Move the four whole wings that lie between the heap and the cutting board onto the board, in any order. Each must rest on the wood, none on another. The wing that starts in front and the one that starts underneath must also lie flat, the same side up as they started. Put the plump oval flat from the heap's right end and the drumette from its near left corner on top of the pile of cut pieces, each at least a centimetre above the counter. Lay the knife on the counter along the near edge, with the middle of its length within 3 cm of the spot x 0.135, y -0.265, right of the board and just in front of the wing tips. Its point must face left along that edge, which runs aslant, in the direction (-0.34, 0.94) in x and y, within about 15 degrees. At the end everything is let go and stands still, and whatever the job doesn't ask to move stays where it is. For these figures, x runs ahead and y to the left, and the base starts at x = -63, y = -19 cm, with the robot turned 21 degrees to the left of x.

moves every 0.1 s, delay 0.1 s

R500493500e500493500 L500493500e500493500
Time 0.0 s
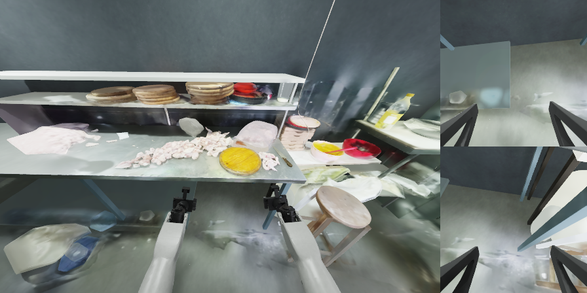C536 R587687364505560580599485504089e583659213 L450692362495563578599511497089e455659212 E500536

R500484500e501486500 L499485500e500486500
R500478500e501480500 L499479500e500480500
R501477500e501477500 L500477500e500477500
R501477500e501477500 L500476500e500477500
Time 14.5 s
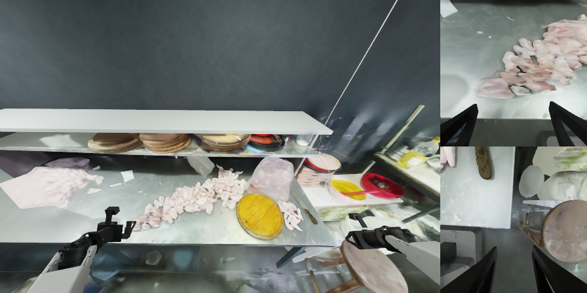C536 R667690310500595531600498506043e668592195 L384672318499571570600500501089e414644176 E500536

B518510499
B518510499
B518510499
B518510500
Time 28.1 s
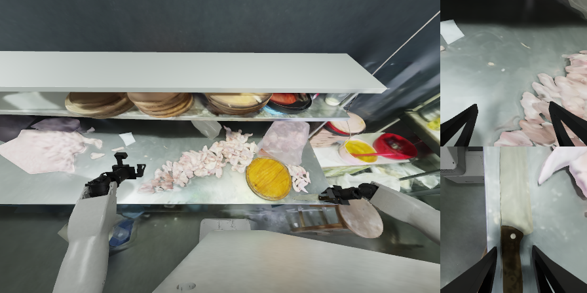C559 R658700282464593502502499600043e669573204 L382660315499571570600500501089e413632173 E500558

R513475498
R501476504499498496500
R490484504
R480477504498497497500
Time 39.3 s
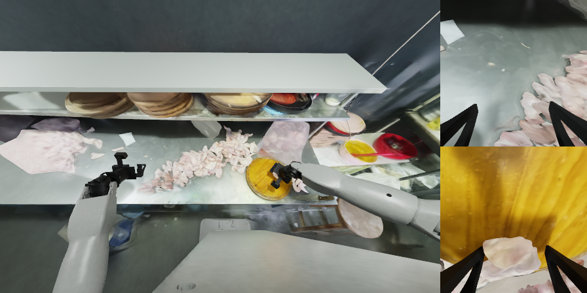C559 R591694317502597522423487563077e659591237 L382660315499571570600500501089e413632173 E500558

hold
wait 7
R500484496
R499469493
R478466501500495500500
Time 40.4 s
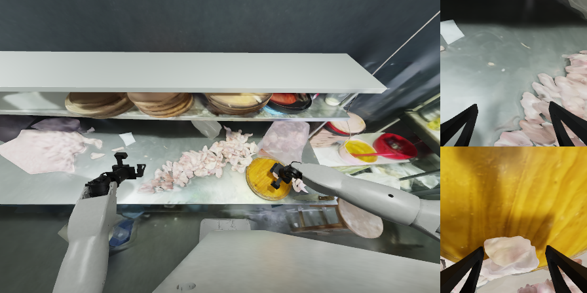C559 R590690314501598521423487562077e658591238 L382660315499571570600500501089e413632173 E500558

R459472512501490499500
R432479523502485501500
R422483525502484502500
R447490517502489502500
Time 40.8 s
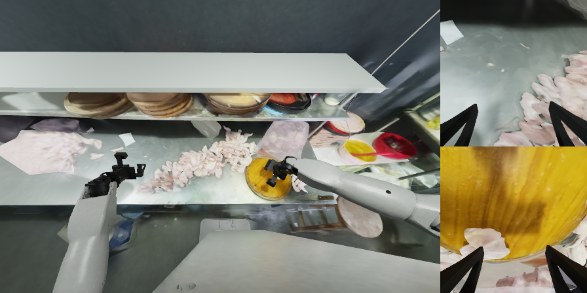C559 R571682319499598522414488549077e654593244 L382660315499571570600500501089e413632173 E500558

R450490517502489502494
R474494512501493499494
R458491517501491500493e474519522
R465491512501493501500e479515516
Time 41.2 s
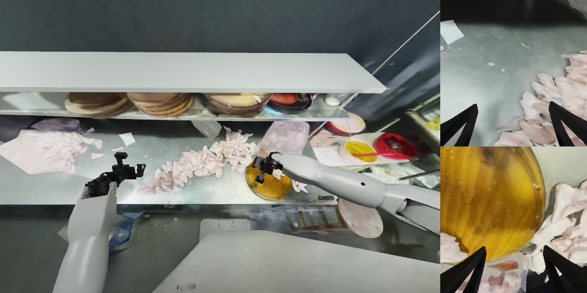C559 R558681323496597522409487539070e647600252 L382660315499571570600500501089e413632173 E500558

R452491515501490501500
R467496509500492500500
R456493515501491500500
R466490514501493500500
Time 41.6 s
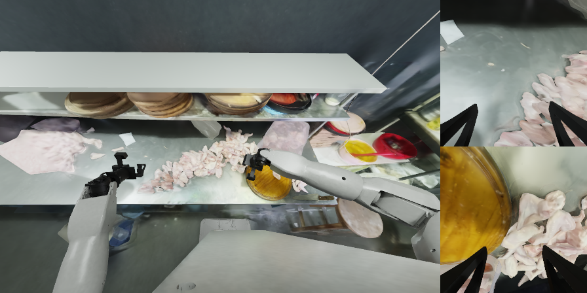C559 R542679327492597521405486527068e636606260 L382660315499571570600500501089e413632173 E500558

R456493518501491500500
R448497520501488501500
R461510518501492500500
R476517514501496501500
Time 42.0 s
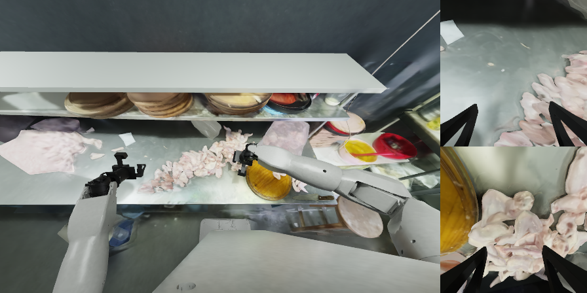C559 R528679333490597521402486517068e627609268 L382660315499571570600500501089e413632173 E500558

R495514507
R503506503
hold
R500498500
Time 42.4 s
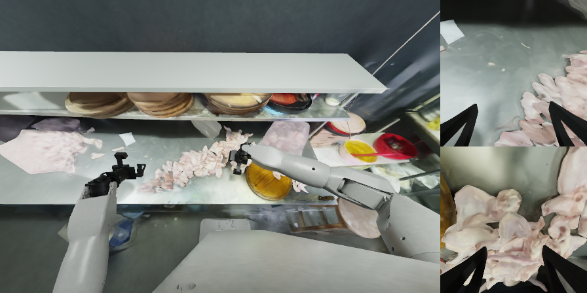C559 R524683336489597522402486514068e622611270 L382660315499571570600500501089e413632173 E500558

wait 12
R498511500
R495523501
R494527501
R494527499
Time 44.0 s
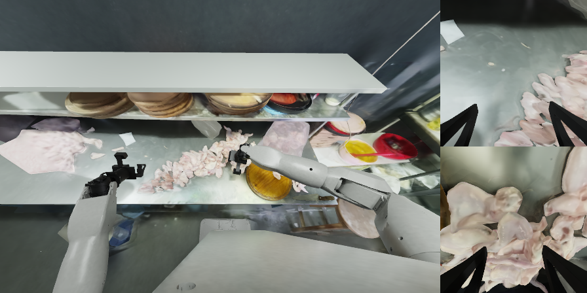C559 R523689337490597522402486514068e620613270 L382660315499571570600500501089e413632173 E500558

R496519502
R497513503
R497509502
R497508501
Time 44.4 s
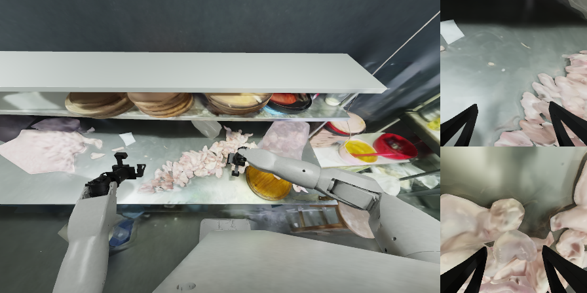C559 R523695338489597522402486514068e617615270 L382660315499571570600500501089e413632173 E500558

R497506500
R498505499
R498502499500500501495
R498501499500500501495
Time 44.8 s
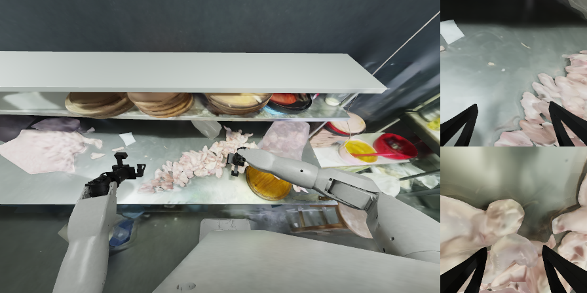C559 R522697338489597522402486514067e616616270 L382660315499571570600500501089e413632173 E500558

R499500499500500500490
R499500499500500500490
R499500499500500500490
R499500499500500500490
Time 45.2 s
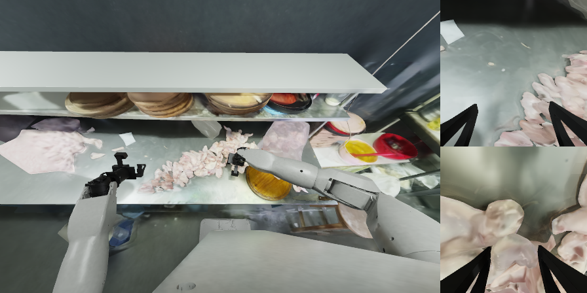C559 R522697338489597522402486514057e616616270 L382660315499571570600500501089e413632173 E500558

R499500499500500500490
R499500499500500500490
R499500499500500500490
R500500499500500500495
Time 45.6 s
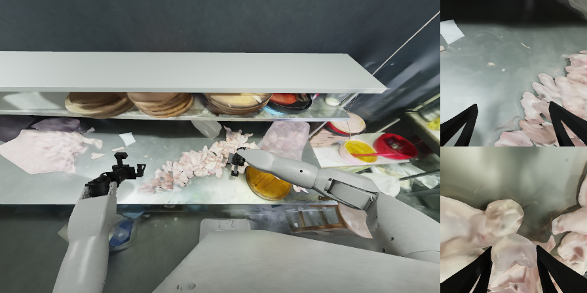C559 R522697339489597523402486514052e616616270 L382660315499571570600500501089e413632173 E500558

R500499499500500500490
R500499499500500500495
R500500499500500500495
R501500499499500500495
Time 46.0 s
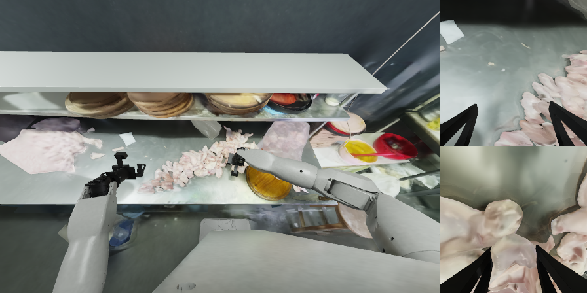C559 R522697338489597523402486514051e616616270 L382660315499571570600500501089e413632173 E500558

R501499500499500500505
R501497500
R501494500
R501490499
R501487499
R502480500
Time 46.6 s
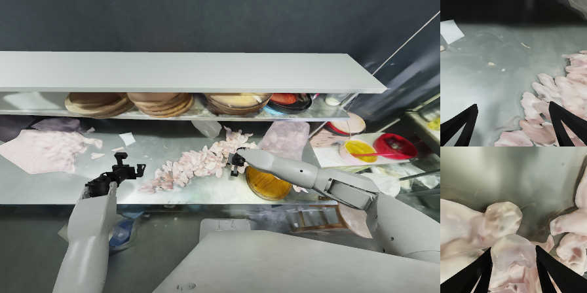C559 R521697337489597521402486514051e616616270 L382660315499571570600500501089e413632173 E500558

R503475501
R506470499
R509465500
R508474503
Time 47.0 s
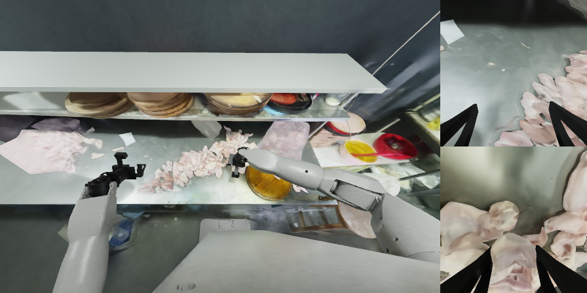C559 R523689333489597519402486513051e619614269 L382660315499571570600500501089e413632173 E500558

R505486506
R502493506
R500493505
R500494505
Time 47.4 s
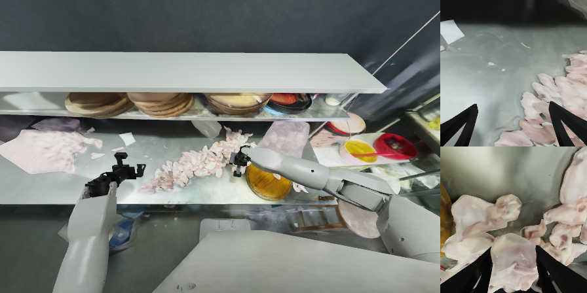C559 R524686334489597520402486514051e622612269 L382660315499571570600500501089e413632173 E500558

R500495504
R500497502
R500498501
hold
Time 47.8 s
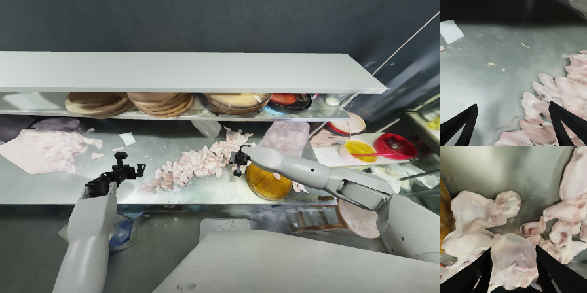C559 R524686334489597521402486514051e623612269 L382660315499571570600500501089e413632173 E500558

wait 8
R515499489500502498500
R530498477499504496500
R548500465497506494500
R557504459496507493500
R558505457496507493500
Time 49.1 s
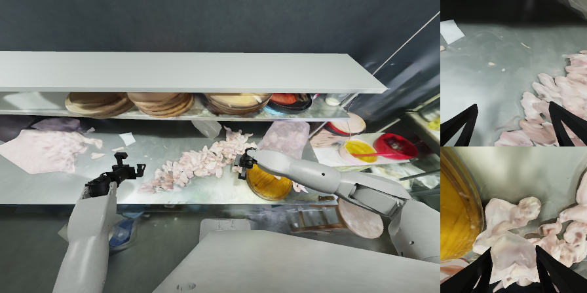C559 R538684326497598520403493521051e632608263 L382660315499571570600500501089e413632173 E500558

R557503457496507494500
R556502456496507494500
R557502456496507493500
R557502456496507493500
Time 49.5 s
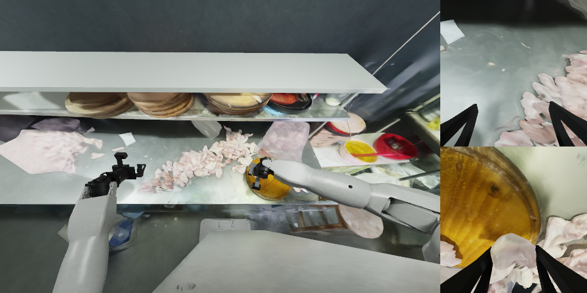C559 R556684312506598517404500529051e644603252 L382660315499571570600500501089e413632173 E500558

R557502456495507493500
R556503457495506493500e528477462
R555504458495506493500e526477463
R537516468496504496500
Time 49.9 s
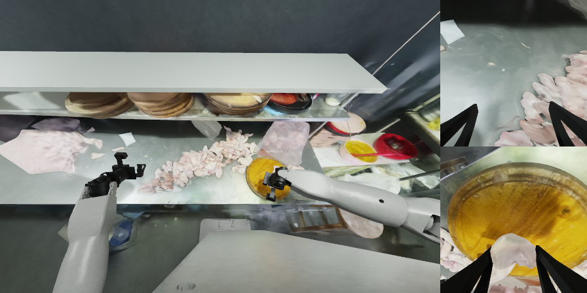C559 R579685296517598510408511538051e655595240 L382660315499571570600500501089e413632173 E500558

R521525480498502497500
R504521493
R498512496
R498505497
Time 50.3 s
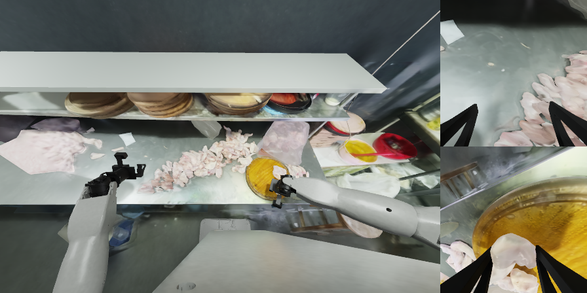C559 R585692291520598508410516540051e658593235 L382660315499571570600500501089e413632173 E500558

R499502499
R500501498500500501521
R500501498500500501521
R500501498499500500515
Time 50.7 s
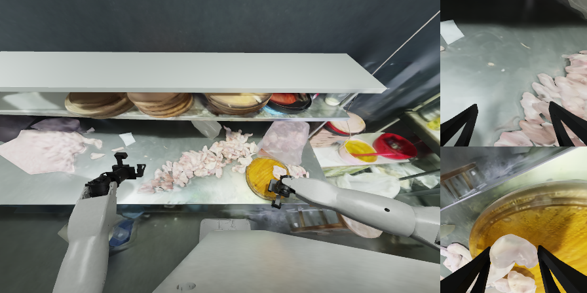C559 R584692291519598508409514539063e657594235 L382660315499571570600500501089e413632173 E500558

R500501497
R500500498
R500500498
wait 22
R497485498
R494472498
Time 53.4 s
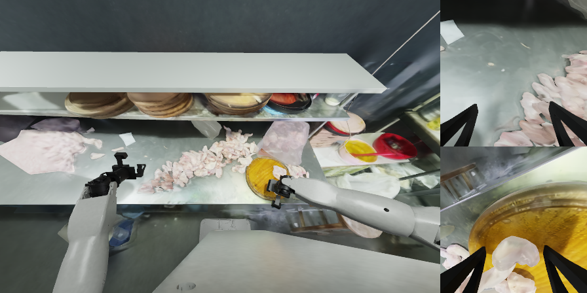C559 R584692290520598507409515540071e657594235 L382660315499571570600500501089e413632173 E500558

R484465505501503502500
R479465513501507502500
R462476529501513504500
R446487539500518506500
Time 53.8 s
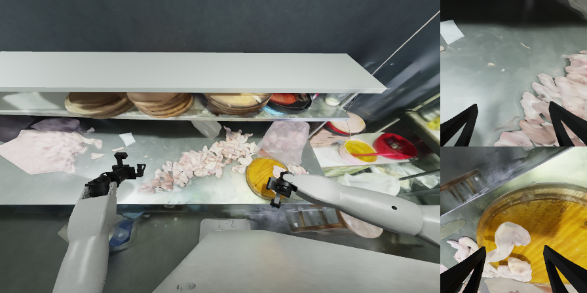C559 R577681292519598504413515548071e655596239 L382660315499571570600500501089e413632173 E500558

R436493544500521508495
R434492545500522508495e453535541
R433492547501523508492e450531541
R432491549501524508495e448528542
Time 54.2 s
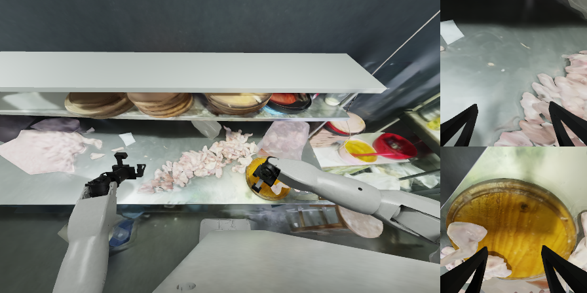C559 R557680306511599499428509569065e641607251 L382660315499571570600500501089e413632173 E500558

R430490550502525508500e445524542
R429490550502525507500e443520541
R435496546503523507500e446517535
R441502541503520506500e449516529
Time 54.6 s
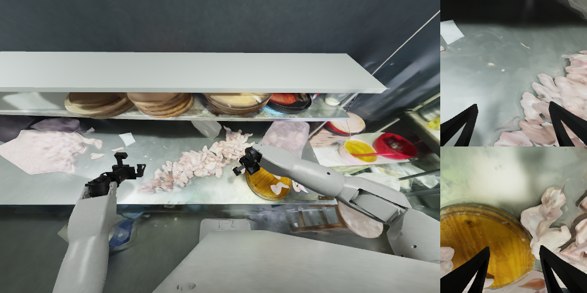C559 R535679322503600498452503588062e625615263 L382660315499571570600500501089e413632173 E500558

R462512526502512504500e465512515
R483519510501504502500
R500513503
R503507500
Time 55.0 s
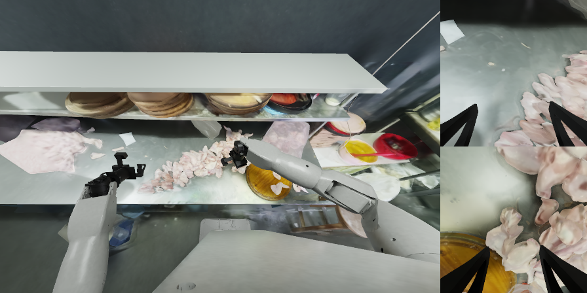C559 R525682329498600501461499592062e614619268 L382660315499571570600500501089e413632173 E500558

hold
R500498502
R500498502
R500498501
R500498501
R500498501
R501498501
hold
R500507496500494500500
R499515491500489500500
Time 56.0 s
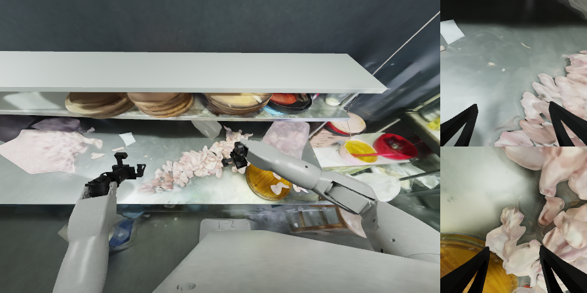C559 R525685329498600501459499591062e614619267 L382660315499571570600500501089e413632173 E500558

R500521492499492500500
R501523495
R501524498
R498523498
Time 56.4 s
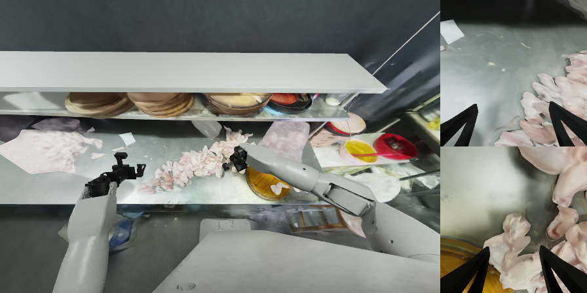C559 R526692328499600501453499588062e614621266 L382660315499571570600500501089e413632173 E500558

R497518497
R498515496
R499511497
R499509499
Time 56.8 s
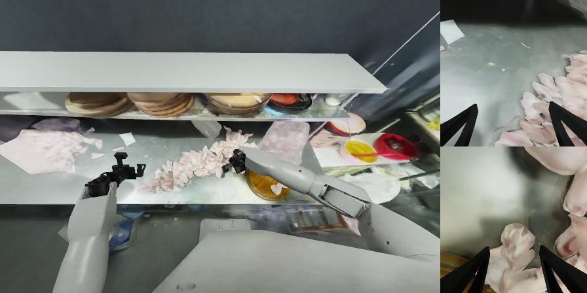C559 R526699327498600500453499588062e612623264 L382660315499571570600500501089e413632173 E500558

R498506499
R498504498
R498502498500500500494
R499501498500500500494
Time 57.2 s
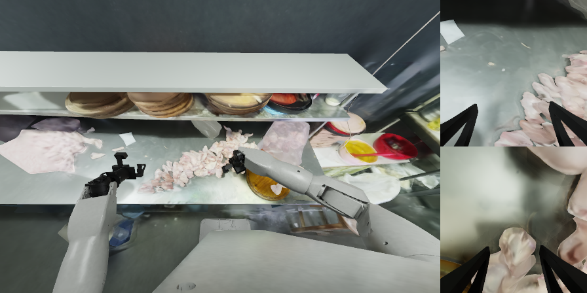C559 R526701327498600500453499588059e611623264 L382660315499571570600500501089e413632173 E500558

R499501498500500499488
R500500499500500499488
R499500499500500500488
R500499499500500500488
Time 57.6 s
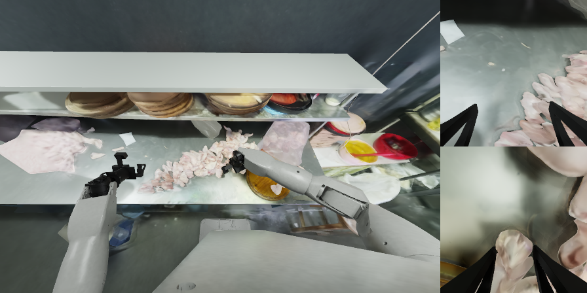C559 R525701327499600501452499588045e611624264 L382660315499571570600500501089e413632173 E500558

R500500499500500500488
R500499499500500500488
R500499499500500500488
R500499500500500500488
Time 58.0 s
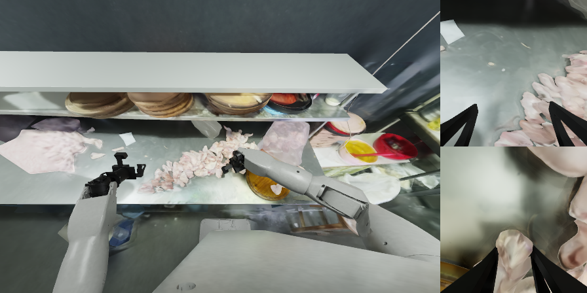C559 R525701327499600501452499588039e611624264 L382660315499571570600500501089e413632173 E500558

R500499500500500500488
R500499499500500500494
R500499500500500500494
R500499500500500500494
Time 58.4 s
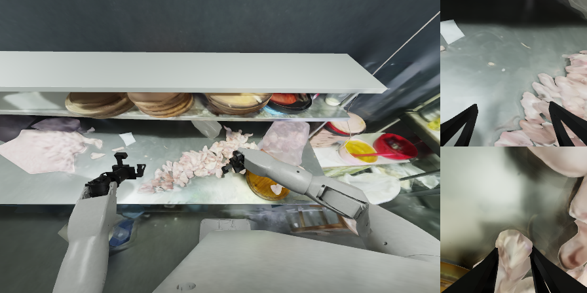C559 R525701327499600501453499588038e611624264 L382660315499571570600500501089e413632173 E500558

R500499499500500500504
R500498498
R499498497
R497498495
R495497492
R493495489
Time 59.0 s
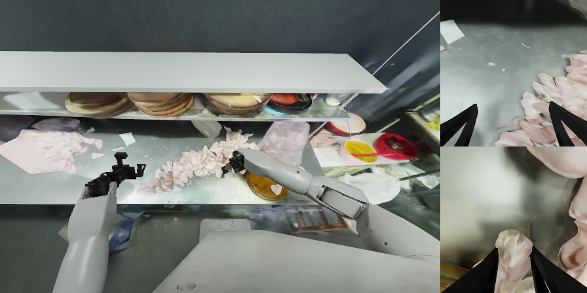C559 R525701326499600501453498588038e611624263 L382660315499571570600500501089e413632173 E500558

R493492488
R495486490
R497481492
R502471495
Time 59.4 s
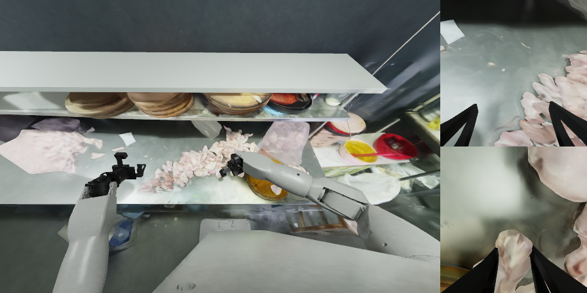C559 R522699321499600500453499588038e612624263 L382660315499571570600500501089e413632173 E500558

R506463498
R505472503
R503484509
R501495505
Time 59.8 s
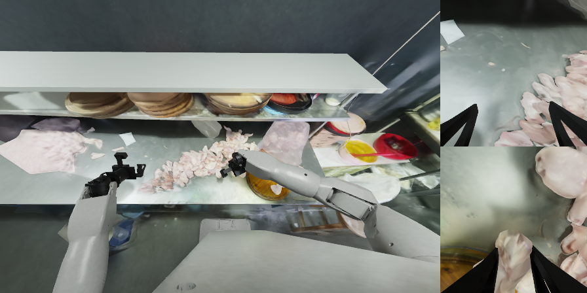C559 R523689319498600500453499588038e615621263 L382660315499571570600500501089e413632173 E500558

R500497502
R500497502
R500497502
R500497502
R500498501
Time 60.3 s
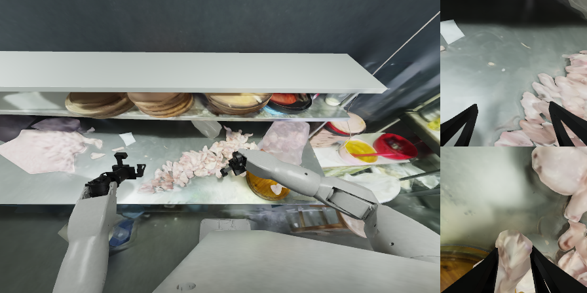C559 R523689319499600500452499588038e616621263 L382660315499571570600500501089e413632173 E500558

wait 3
R515498504500502500500
R530497508499505500500
R550497514500508499500
R560498517500509499500
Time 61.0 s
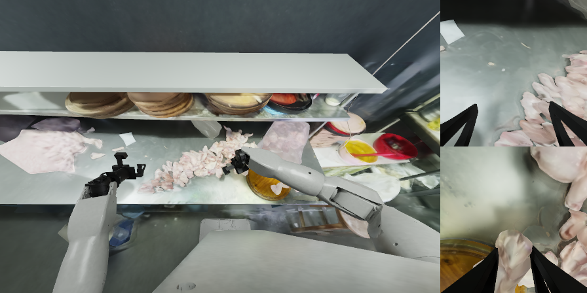C559 R532687323498600501458499591038e621619262 L382660315499571570600500501089e413632173 E500558

R563500514499508499500
R562500512499508499500
R558503512500508500500
R556506512500508500500
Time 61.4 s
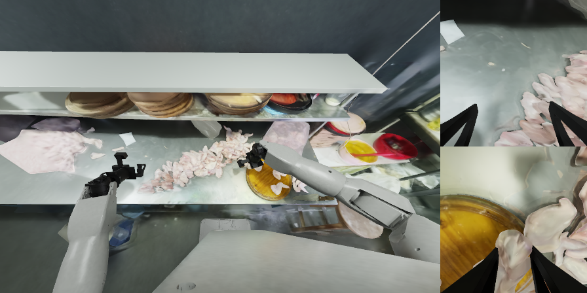C559 R554686330498600501468499595038e631614257 L382660315499571570600500501089e413632173 E500558

R536517505499505499500
R517525499
R500521496
R494514494
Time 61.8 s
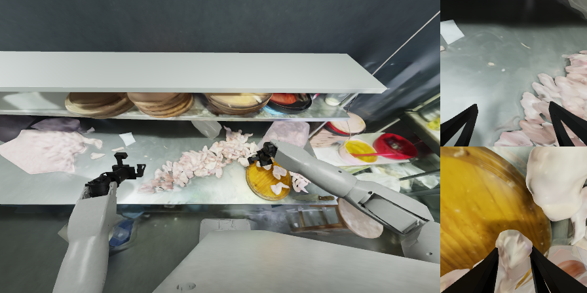C559 R565693333500600500474500597038e635612254 L382660315499571570600500501089e413632173 E500558

R497506497
R499502500
R500501500501500500514
R500500500501500500514
